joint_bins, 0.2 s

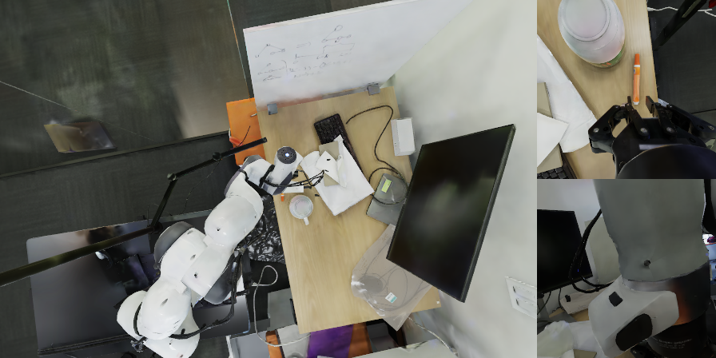R joints 47 49 -6 -100 -5 140 -37, 470 384 54, -2 -21 -98, -99 14 -1, 38. Camera 401 348 1142, 0 4 -100, 99 -17 -1

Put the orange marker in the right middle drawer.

128 135 128 131 128 131 130 110
